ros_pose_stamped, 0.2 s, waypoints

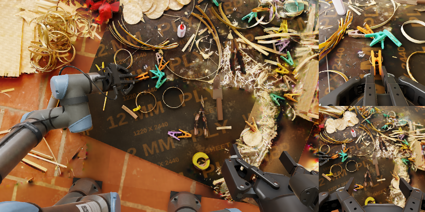R 374 -287 422, 48 -1 -88, -1 -100 1, 88. L 550 52 19, 28 -64 -71, -92 -40 0, 16. Camera 438 -109 763, 0 6 -100, 11 -99 -6
right_pose: {position: {x: 0.3739, y: -0.2871, z: 0.4216}, orientation: {x: 0.969, y: -0.003, z: 0.247, w: 0.005}}
right_gripper: {position: 0.0876}
left_pose: {position: {x: 0.5500, y: 0.0523, z: 0.0187}, orientation: {x: 0.773, y: -0.509, z: 0.318, w: 0.207}}
left_gripper: {position: 0.0165}

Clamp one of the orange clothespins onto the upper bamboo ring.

left_pose: {position: {x: 0.5523, y: 0.0567, z: 0.0500}, orientation: {x: 0.771, y: -0.531, z: 0.306, w: 0.174}}
left_gripper: {position: 0.0000}
